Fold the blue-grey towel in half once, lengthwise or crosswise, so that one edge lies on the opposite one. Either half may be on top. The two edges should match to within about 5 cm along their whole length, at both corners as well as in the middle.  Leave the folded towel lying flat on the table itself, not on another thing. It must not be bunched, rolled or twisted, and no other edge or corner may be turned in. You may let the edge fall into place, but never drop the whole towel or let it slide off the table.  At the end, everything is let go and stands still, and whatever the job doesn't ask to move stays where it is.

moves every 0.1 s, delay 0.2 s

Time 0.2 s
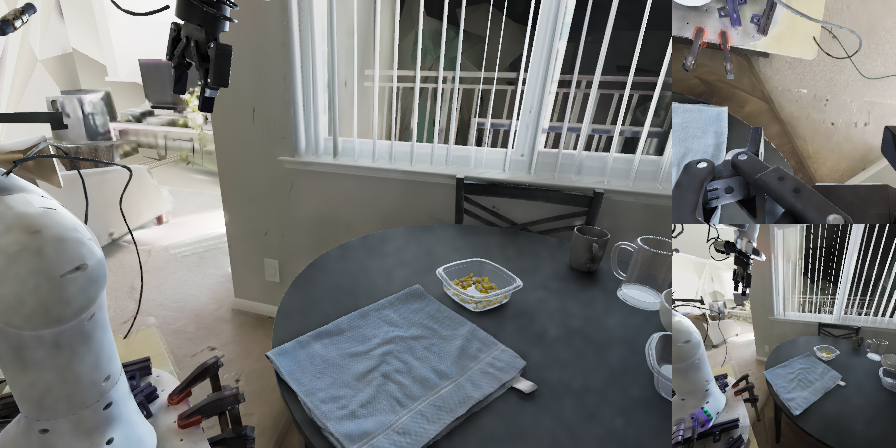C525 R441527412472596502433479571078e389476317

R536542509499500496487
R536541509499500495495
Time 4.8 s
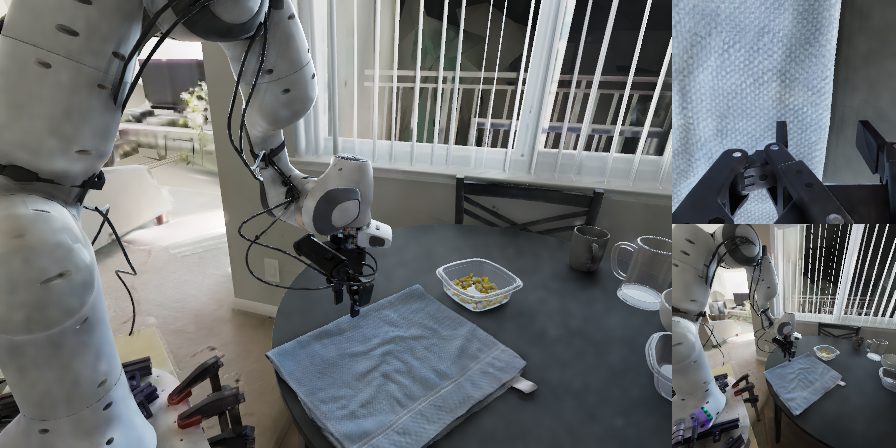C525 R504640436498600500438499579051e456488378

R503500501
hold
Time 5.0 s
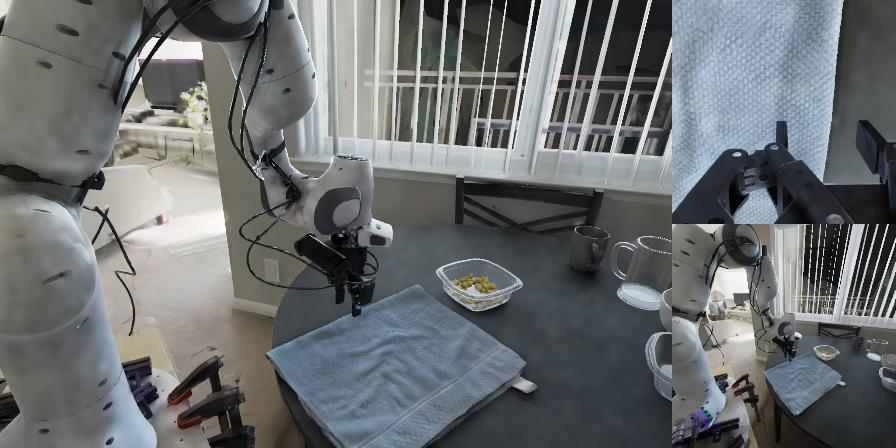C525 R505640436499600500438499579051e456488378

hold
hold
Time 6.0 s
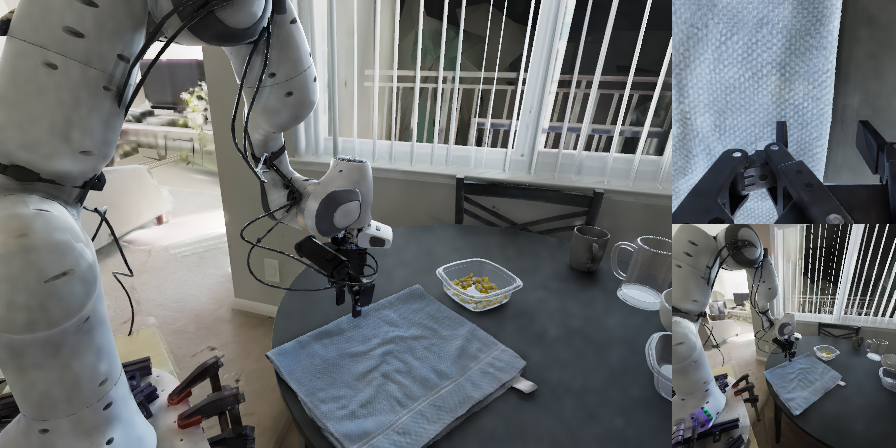C525 R505642437500600500439500579051e456489379

R501508500
R501509500
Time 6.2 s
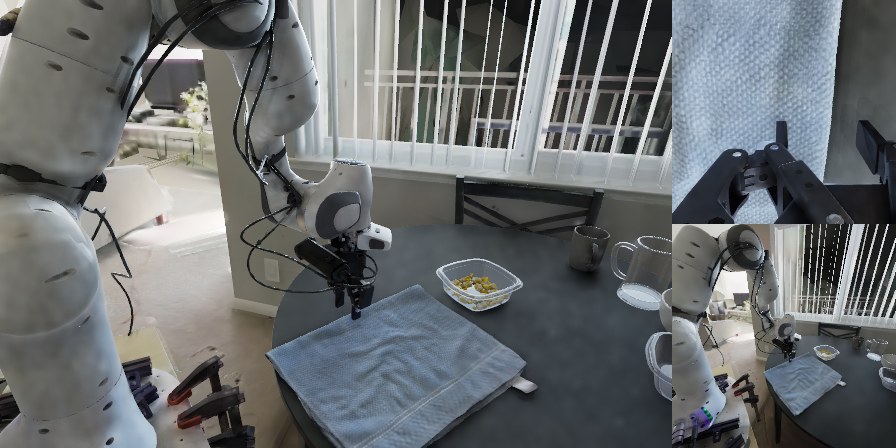C525 R504643437499600499439500579051e457490380

R500507500
R500508501
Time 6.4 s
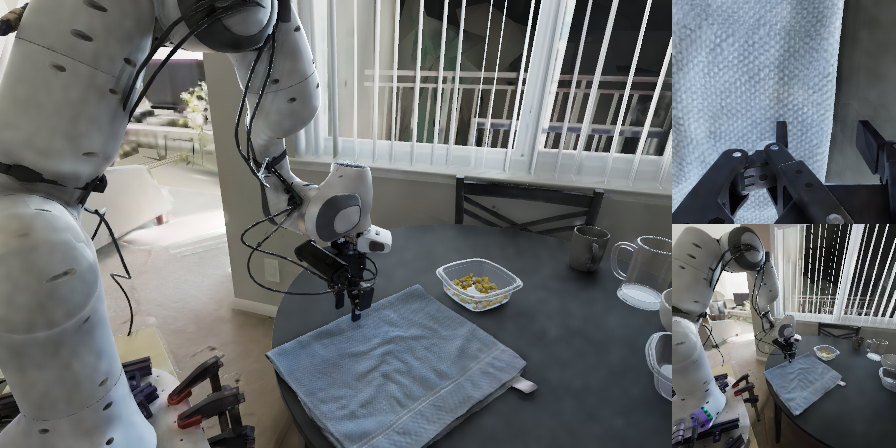C525 R504644437499600499439500579051e457491381

R500509501
R500507501
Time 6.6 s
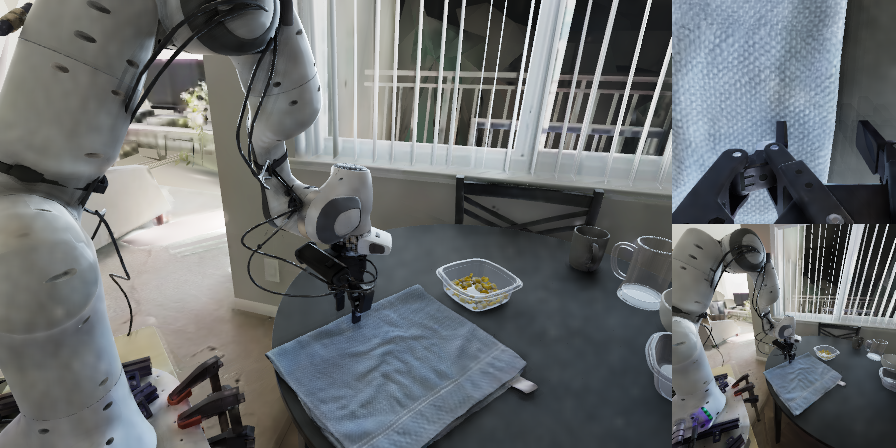C525 R504646437499600499439500579052e458491381

R500508501
R500509501
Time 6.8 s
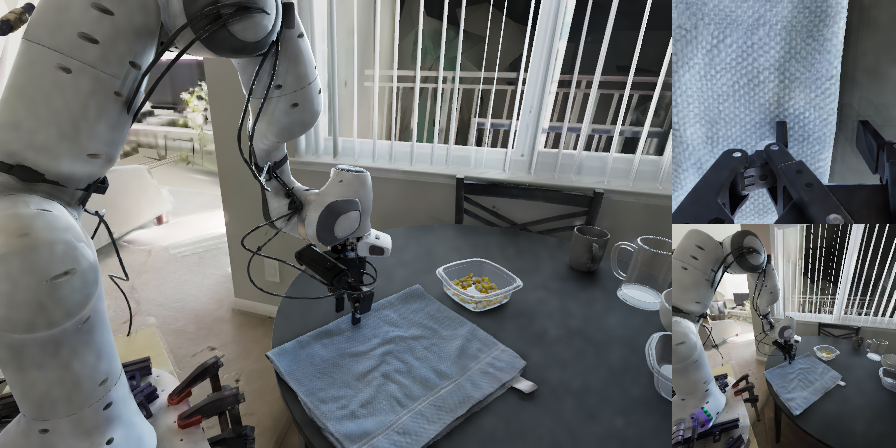C525 R504647437499600499439500579052e458492382

R500508500
R500500500
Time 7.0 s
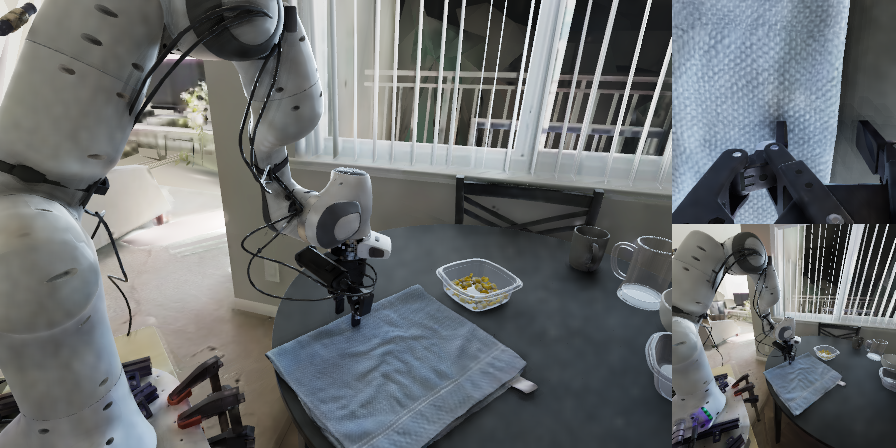C525 R504648437499600499439500579052e459493382

hold
hold
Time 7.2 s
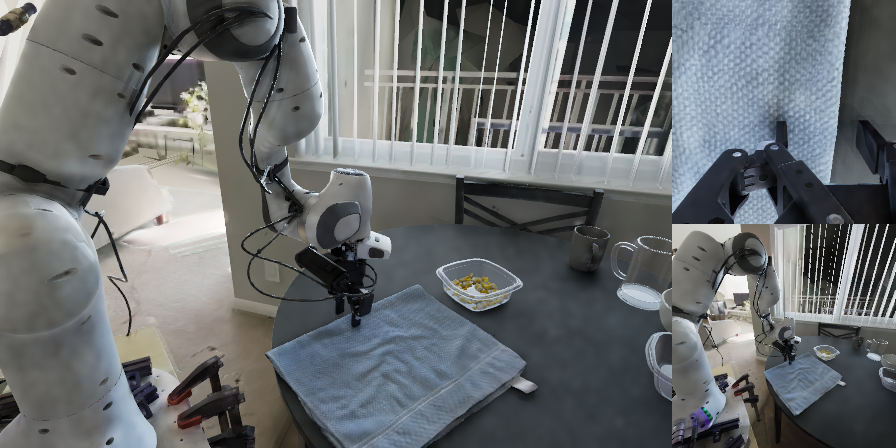C525 R504648437500600499439500579052e459493383

hold
R499500499500500500460
R499500499500500500460
R499501499500500500460
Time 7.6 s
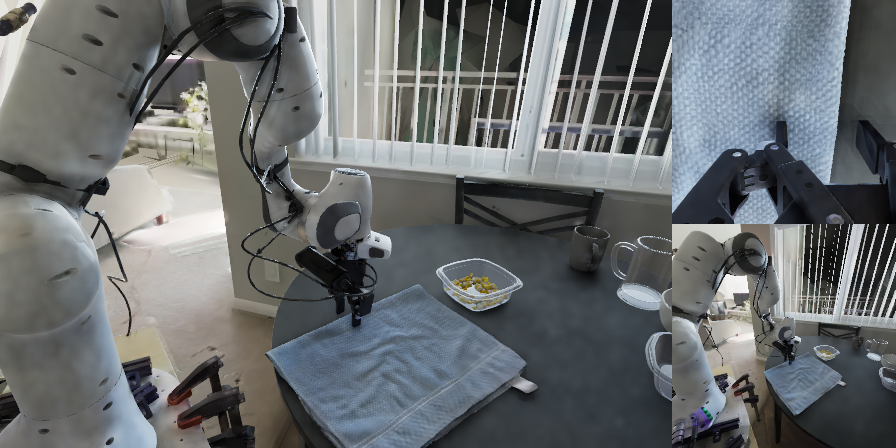C525 R505648437500600499439500579050e459493382

R496502500500500501460
R495503499500500501468
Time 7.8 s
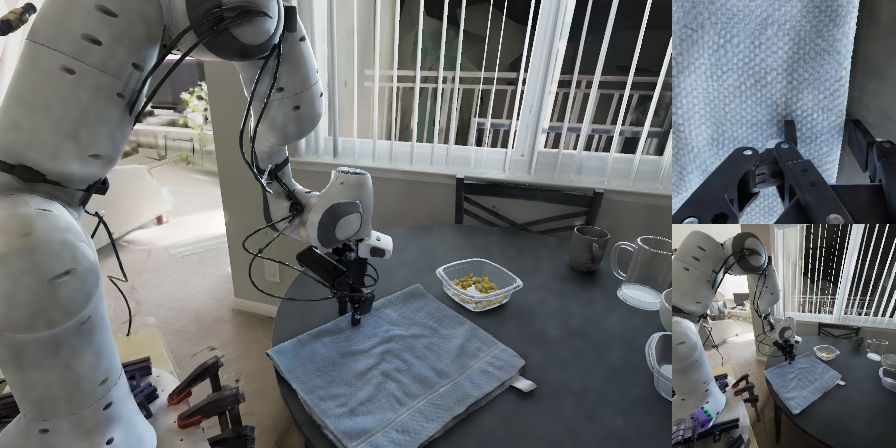C525 R505647437500600500439500579036e459493382

R496505497499500501477
R496505494499500501485
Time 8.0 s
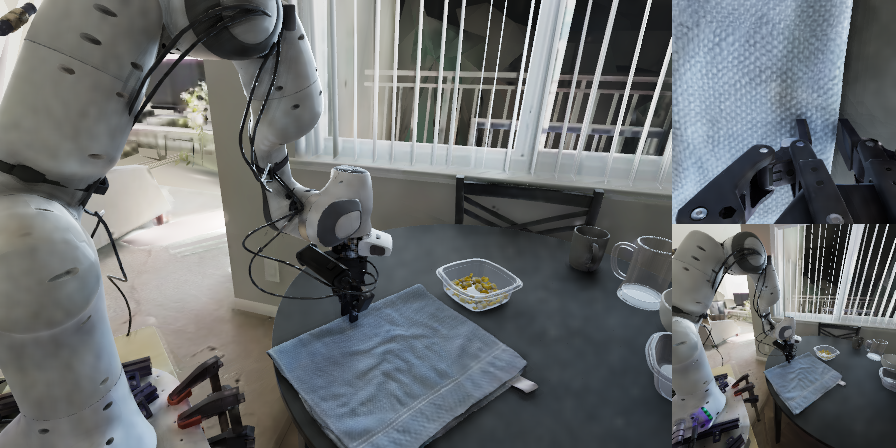C525 R505647438501600500439500579019e458493383

R497505494499500501491
R497505494499500501491
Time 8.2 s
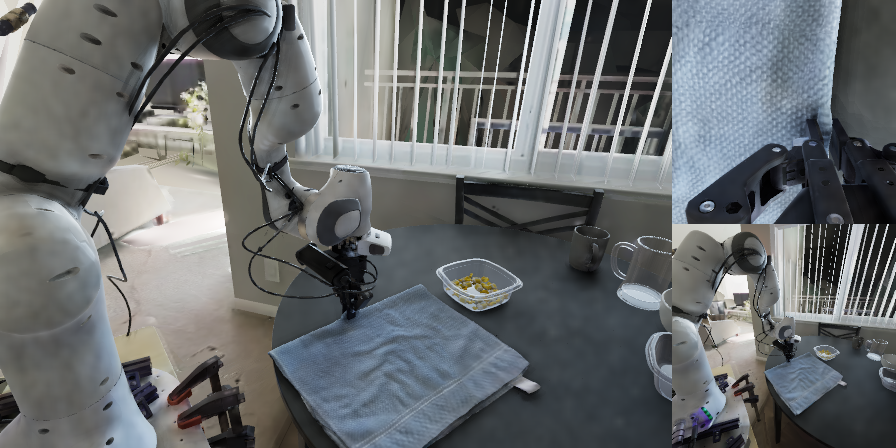C525 R505647439501600500439500579009e458493383

R497505494499500501491
R497505494
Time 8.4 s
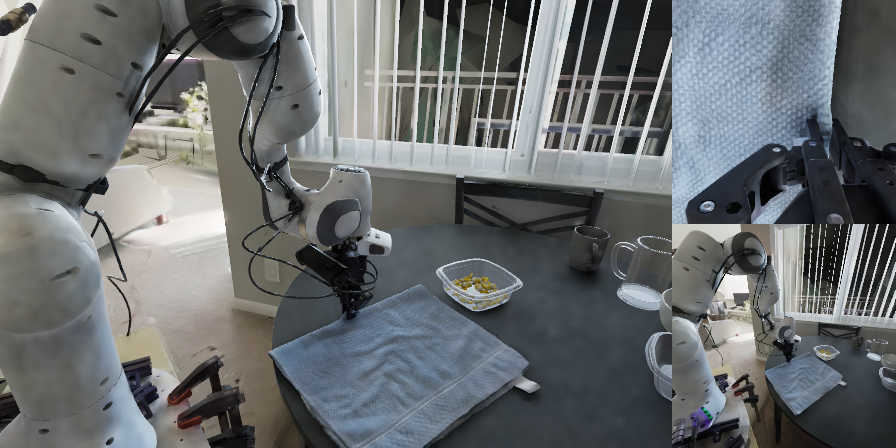C525 R505647439501600500439500579009e458493383

R497505494
R497505494
R497505494
R497505494
R497505494
R497504494
R497504494
R497505494
R497504494
R497504494
R497504494
R493501491499500502491
R490498489
R487491486
R485483483
R487468480
R491453479
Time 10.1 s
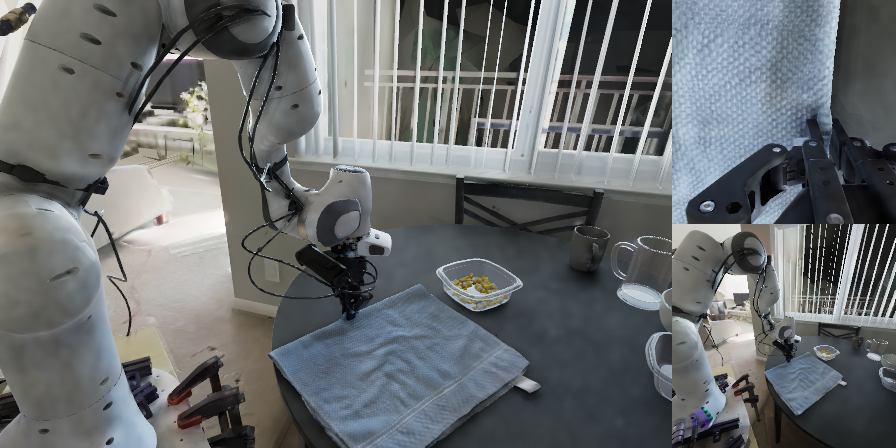C525 R505647438501600500439501579009e458492382

R500436477
R506425474
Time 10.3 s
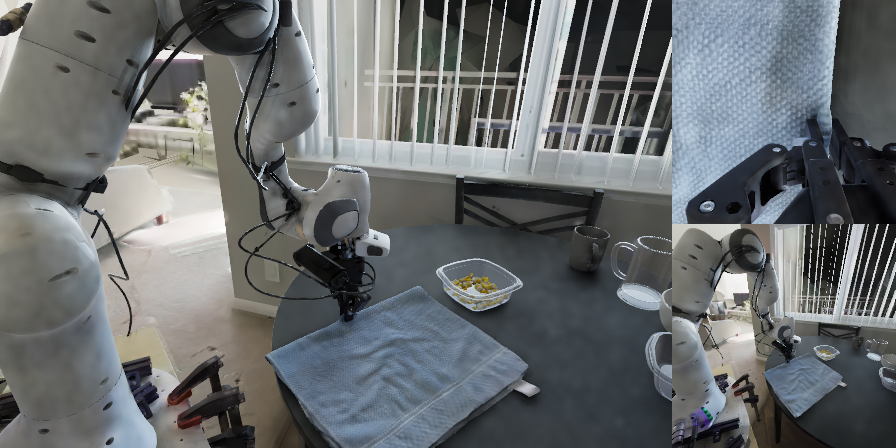C525 R504645436500600499439501579009e457491381

R511422467
R513425463
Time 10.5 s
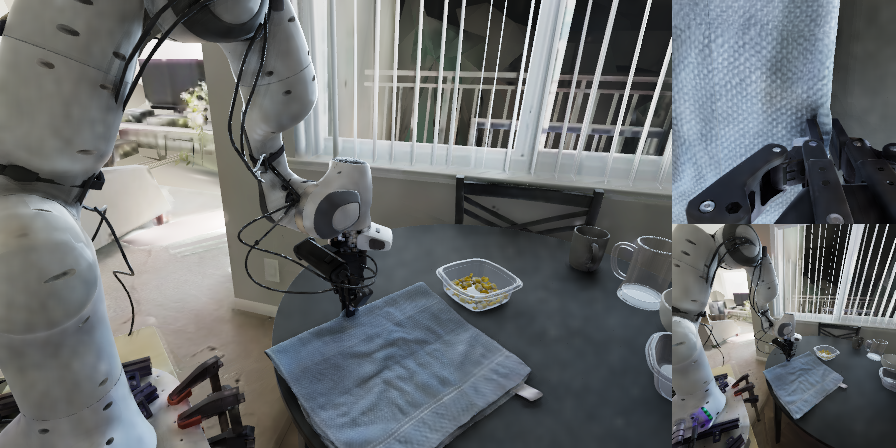C525 R505639433501600499440501580009e455487377

R514434458501499503491
R516441455501499503491
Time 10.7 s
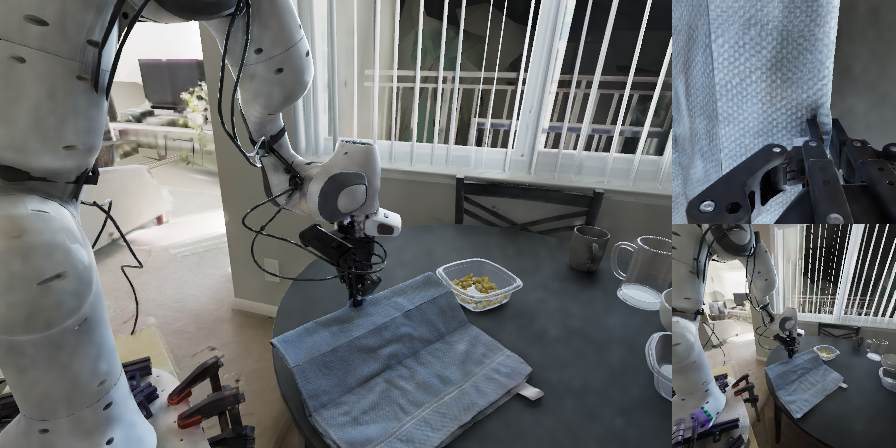C525 R509630429501600498440502580009e451482372

R516454456506498506491
R515463458510498509491
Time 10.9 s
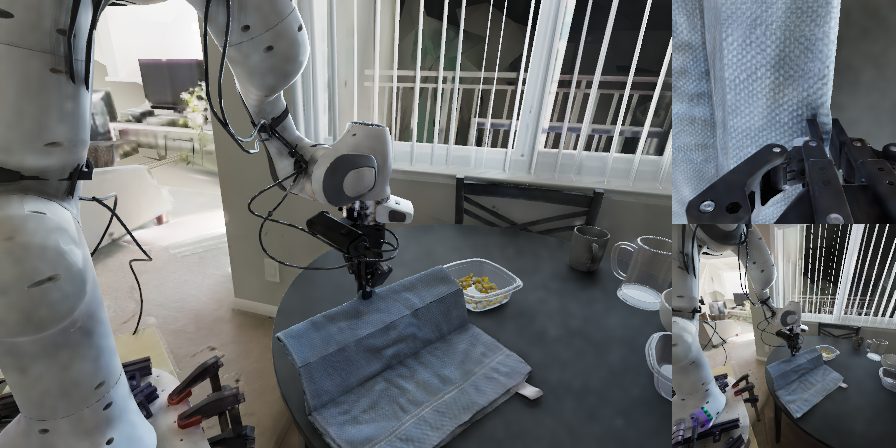C525 R514621423501600498440502580009e448478366

R513471462512498511491
R514477463514498512491
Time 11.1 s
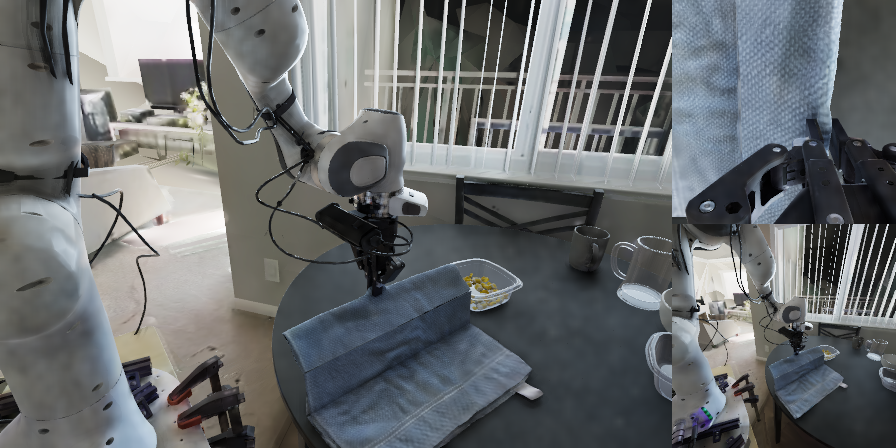C525 R518615417500600500440500580009e446476362

R516481466516497512491
R517482472516497512491
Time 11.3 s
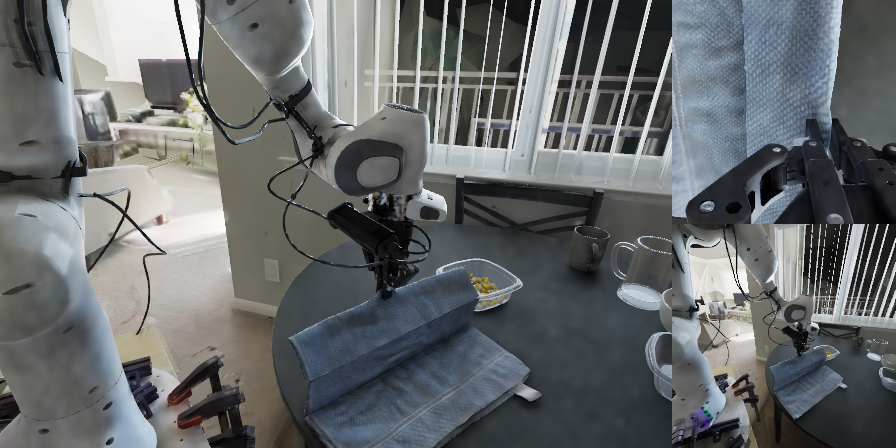C525 R522613410495600505441493580009e445475359

R520487473517497512491
R523492475518497512491
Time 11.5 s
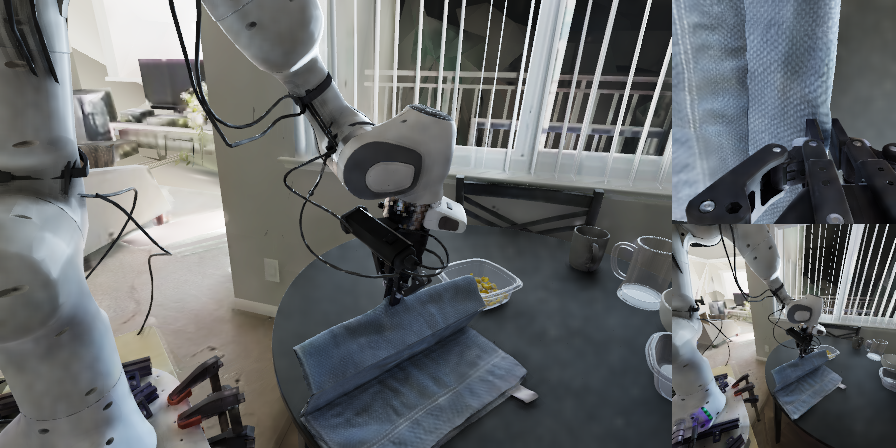C525 R525612403489599511442485580009e446475356

R524497478518497512491
R527503478519497512491
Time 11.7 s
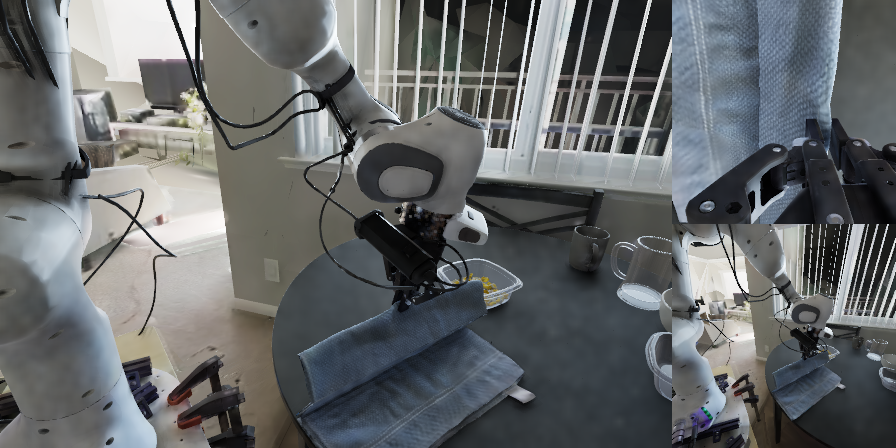C525 R527610397484597517443477579009e448475354

R528508479519497512491
R528509482519497511491
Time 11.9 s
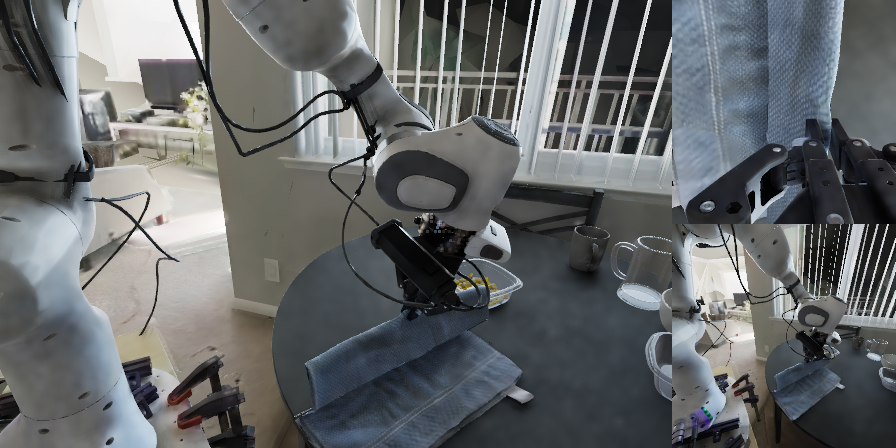C525 R531611391479595523445469577009e452477352

R529514484520498511491
R530517486520498511491
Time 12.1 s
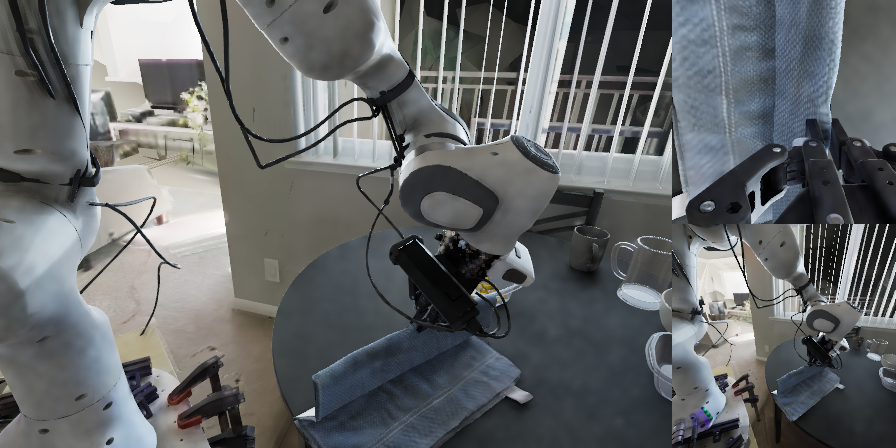C525 R534613386473592530447460575009e458480351

R530518488520498510491
R531522490521498510491
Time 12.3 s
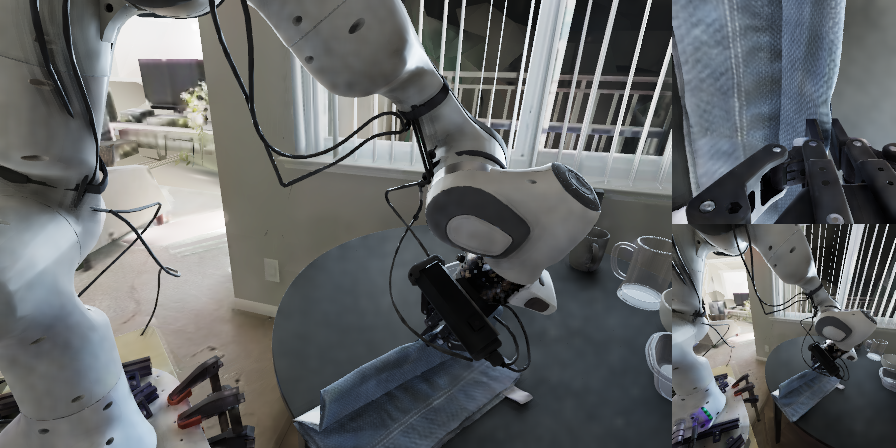C525 R537616381468588535449453572009e464484349

R530524493521498510491
R529523495520498509491
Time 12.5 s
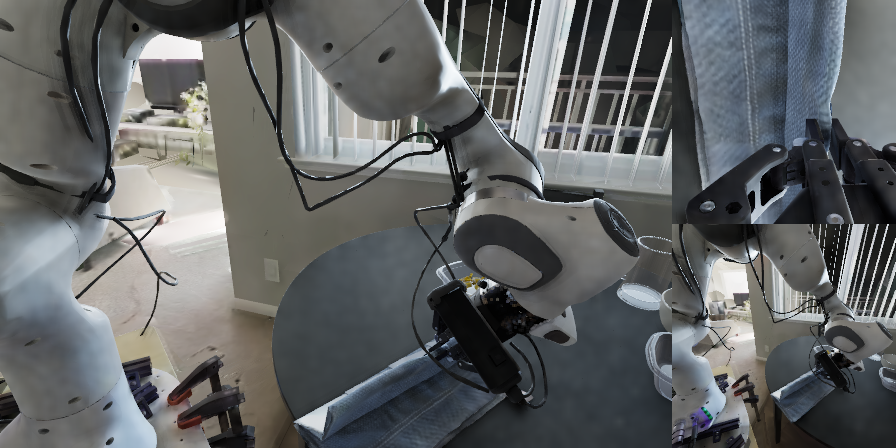C525 R540620377463583541452445569009e471489346

R525515501517499506491
R522512505514499503491
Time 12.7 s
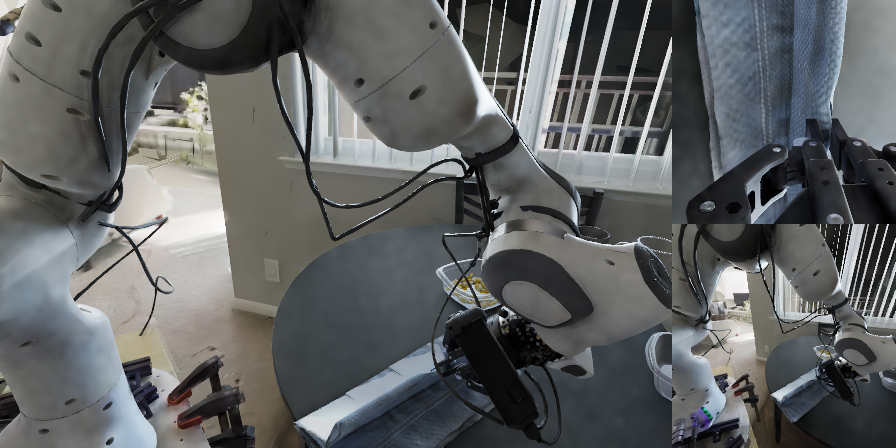C525 R543625374458578547456438565009e478496344

R519507509511499501491
R516503511509498499491
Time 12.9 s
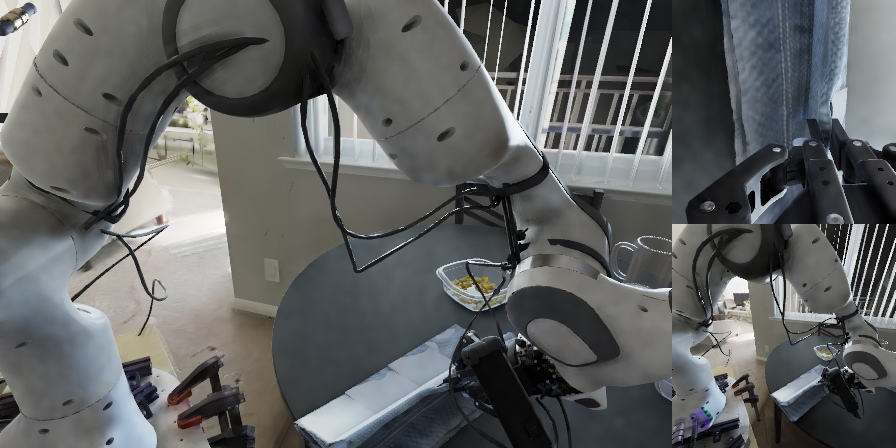C525 R545630371456574550458433562009e483502341

R515500512508499499491
R513497511508499499491
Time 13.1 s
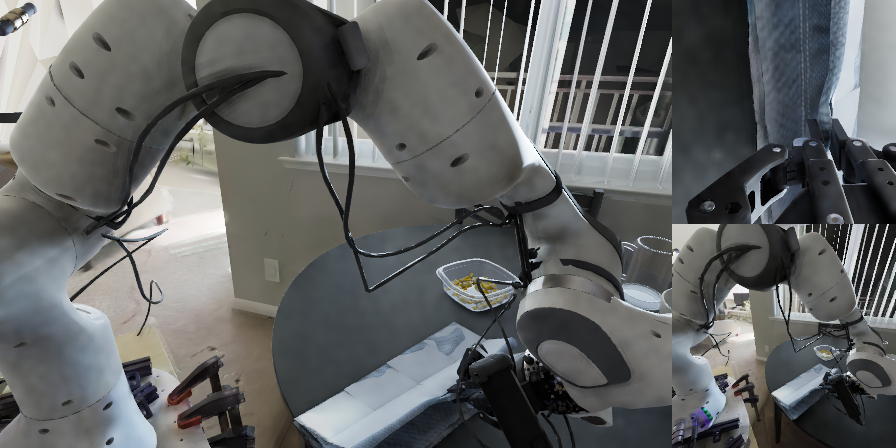C525 R547634370455573552459432560009e486506340

R512496510508499499491
R511496509507499498491
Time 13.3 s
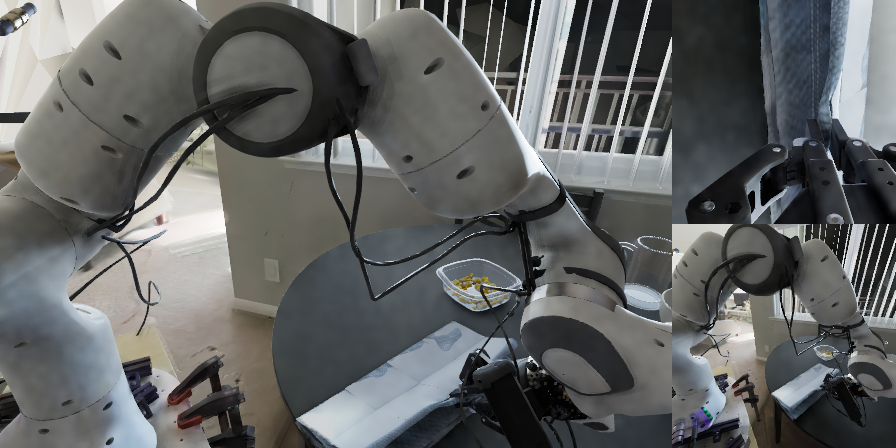C525 R548636370454572552459431560009e487509340

R511497509507499498491
R510497508507499498491
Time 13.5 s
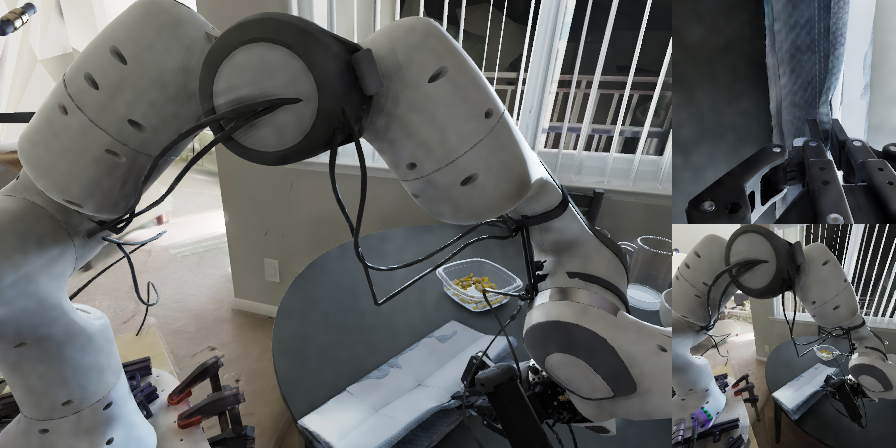C525 R548637370454572552459431560009e488510340

R510496508507499498491
R509494509507500498491
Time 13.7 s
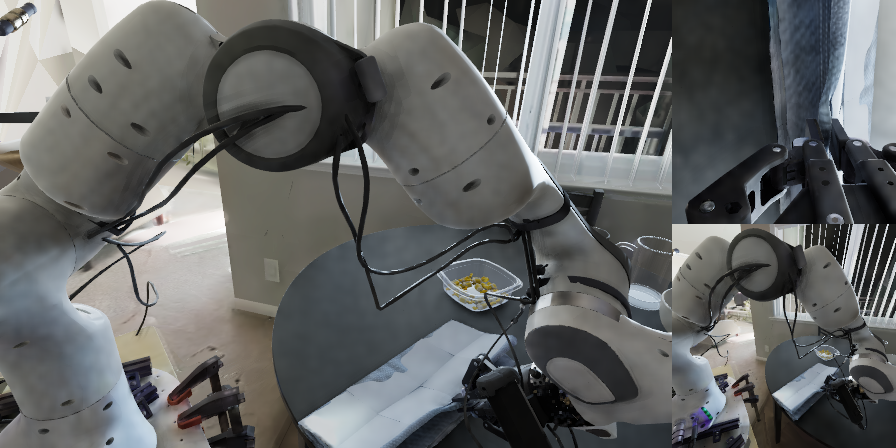C525 R549638370454572552459431560009e489511340

R509493509507500498491
R509492509507500498491
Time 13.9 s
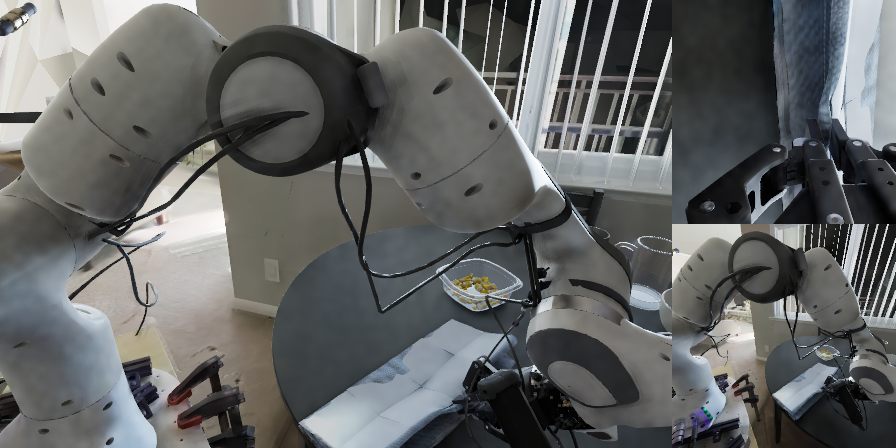C525 R549639370454572552459431559009e489512340

R509492510507500498491
R509492510506500498491
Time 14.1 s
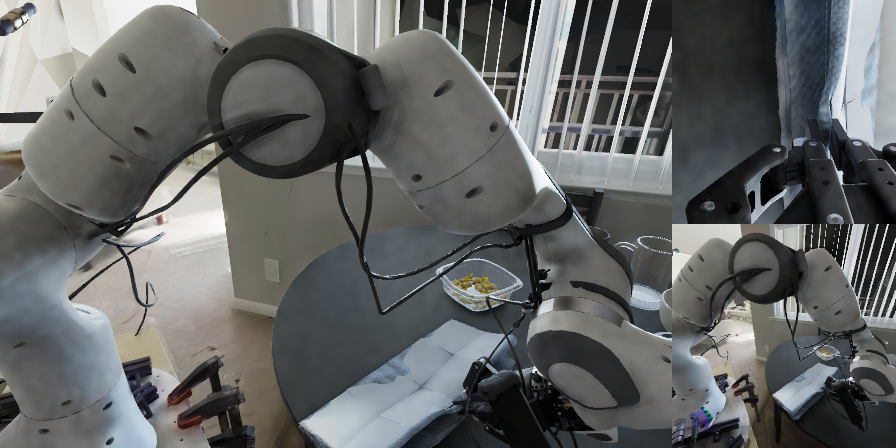C525 R549639370454572552459431559009e489512340

R508491510506500498491
R507492509506500498491
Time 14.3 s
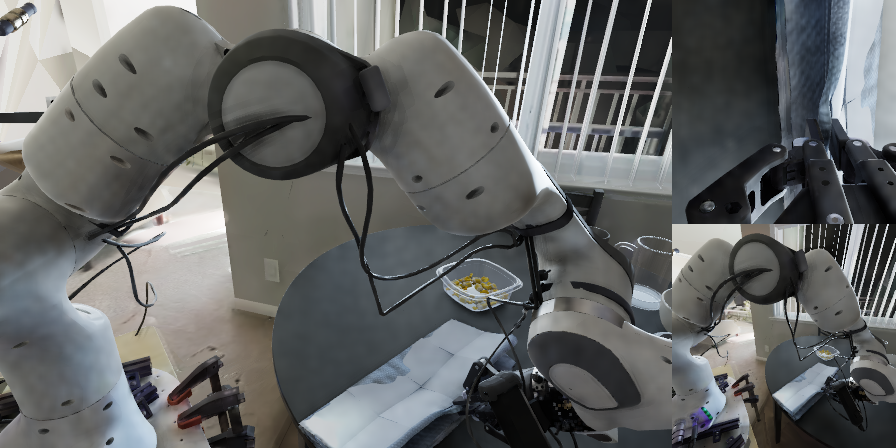C525 R549639370454572552459430559009e489513340

R505493507505500499491
R502494505503500500491
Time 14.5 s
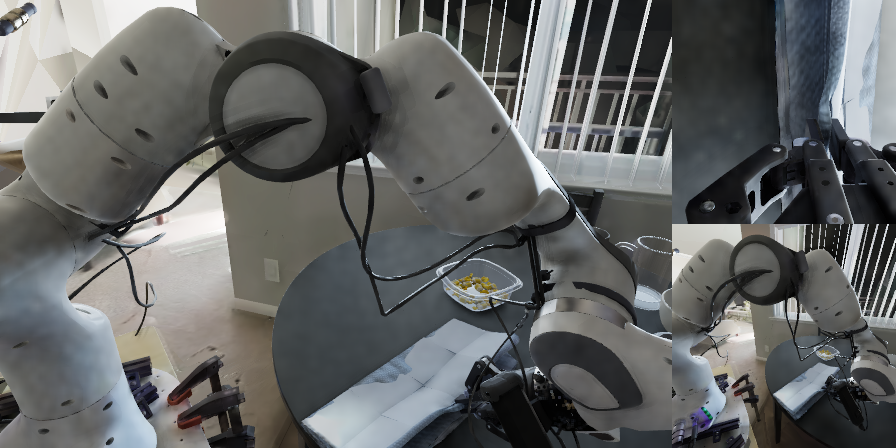C525 R550638371454571554458430558009e490513340

R500496502
R499498501
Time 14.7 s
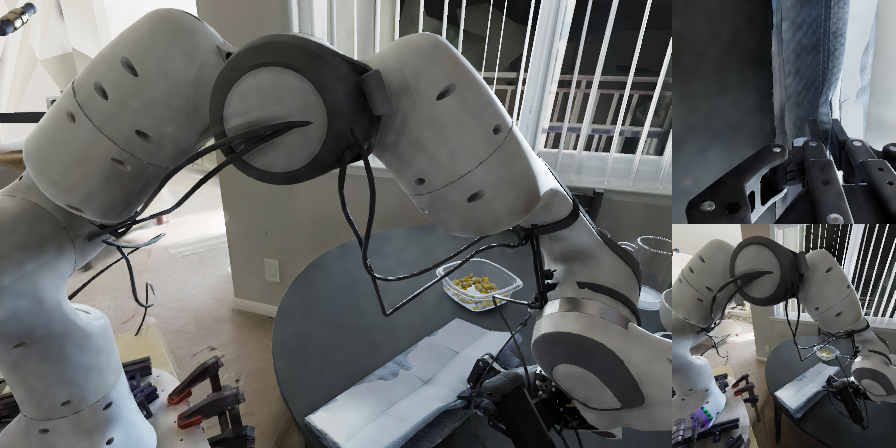C525 R551638372455570556458429556009e490513339

R498499501
hold
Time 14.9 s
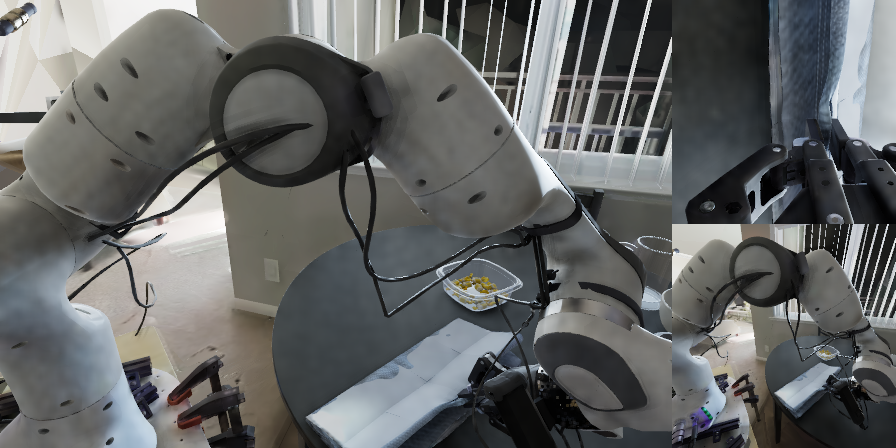C525 R551637372455569556458428555009e490513339

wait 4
R499499500500500500521
R499500500500500500521
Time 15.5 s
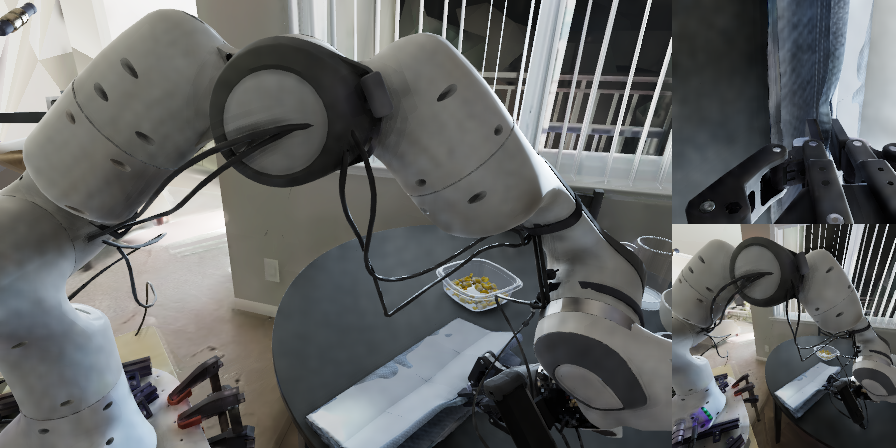C525 R551637372455569556458428555009e490513339

R499500500500500500521
R499500499500500500513
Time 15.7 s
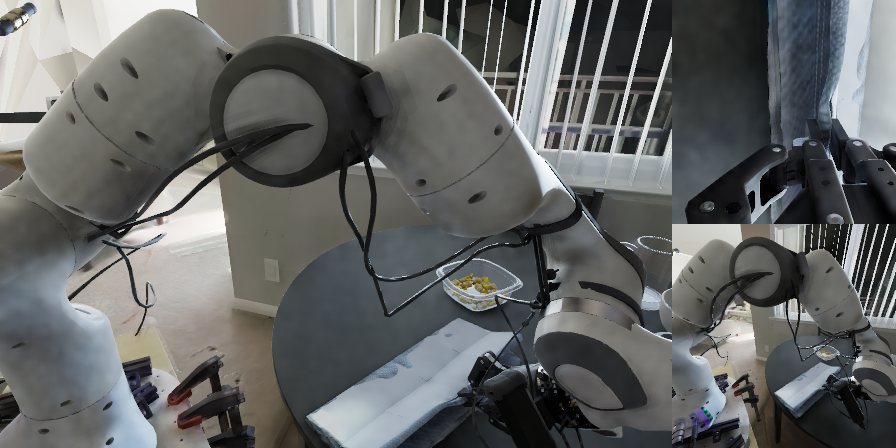C525 R551637372455569556458428555013e490513339

hold
hold
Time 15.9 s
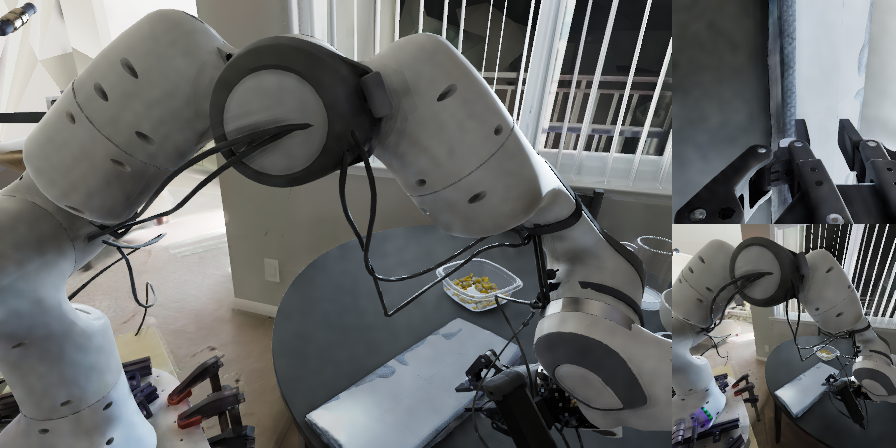C525 R551637372455569556458428555028e490513339

hold
hold
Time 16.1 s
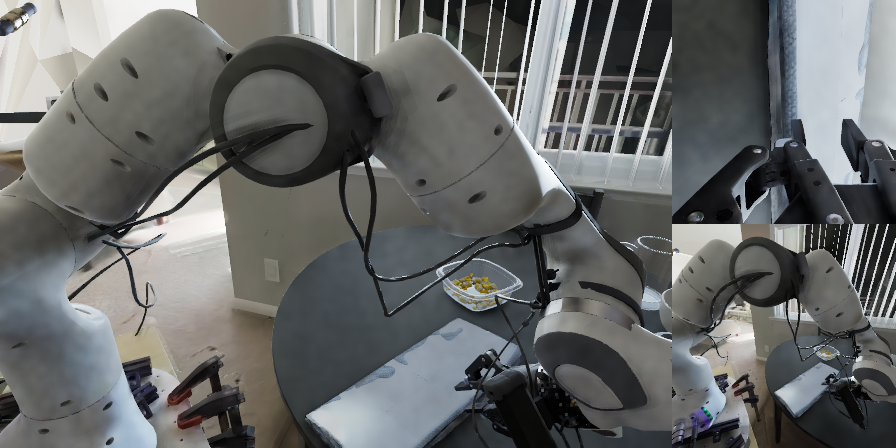C525 R551637372455569556458428555030e490513339

hold
hold
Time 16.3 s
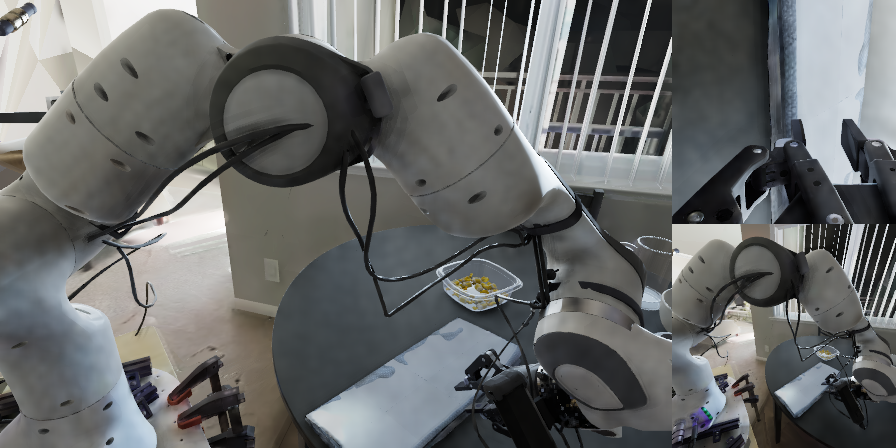C525 R551637372455569556458428555030e490513339

hold
hold
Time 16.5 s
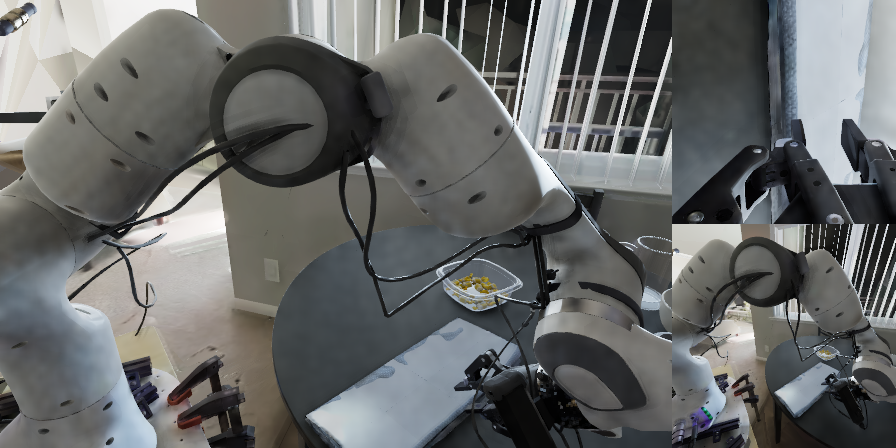C525 R551637372455569556458428555030e490513339

R506488492495500496540
R512476484490500492540
R517458478483500487540
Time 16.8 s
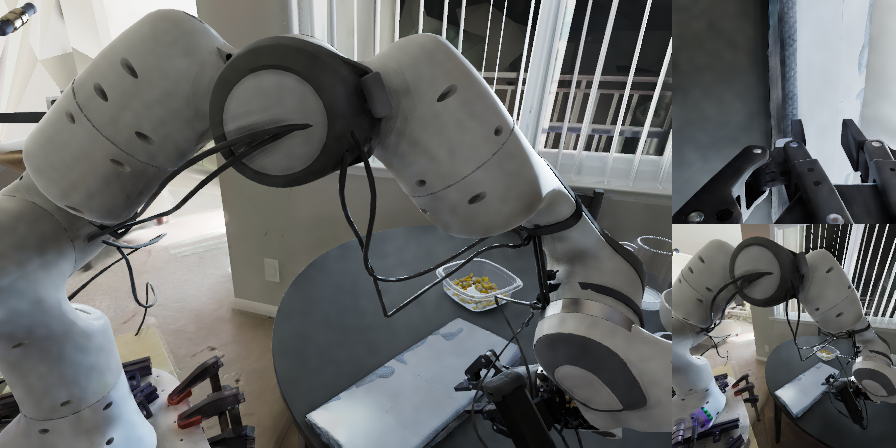C525 R551637372455569556458428555031e490513339

R518443473477499484540
R512431477474499483536
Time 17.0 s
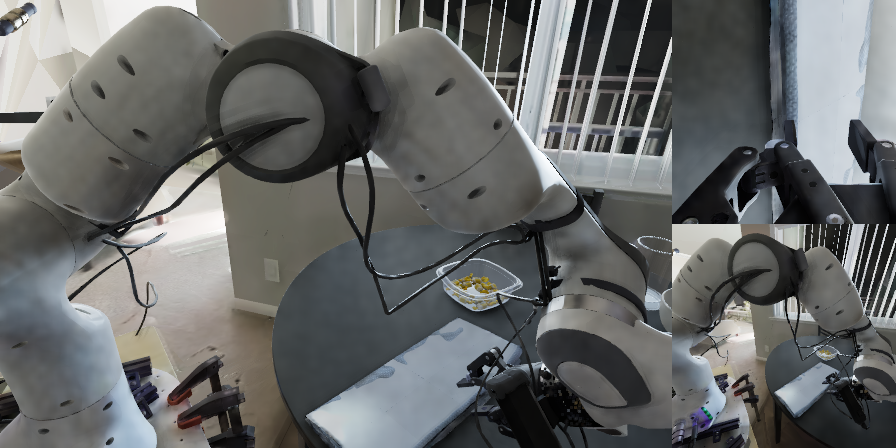C525 R553635371457571555456430556045e489511339

R505426483474500483528
R498432490477501485520
